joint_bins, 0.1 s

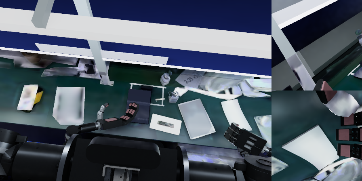R joints 115 -26 -145 -41 -7 -91 24, 258 -642 69, -23 61 -76, 95 30 -5, 49, tips -28 91 160, -23 147 173, -34 163 145, -31 182 118. L joints 95 102 78 65 -63 -63 52, 389 143 112, 73 7 -68, -38 87 -32, 118, tips -31 -93 163, 56 -218 211, 50 -244 186, 47 -260 152. Camera 22 -24 1405, 34 2 -94, 11 -99 2

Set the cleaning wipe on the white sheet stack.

131 121 125 141 126 122 125 108 128 128 128 128 128 128 128 128 128 128 128 128 128 128 128 128 128 128 128 246 128 128 128 128 128 128 128 128 128 128 128 128
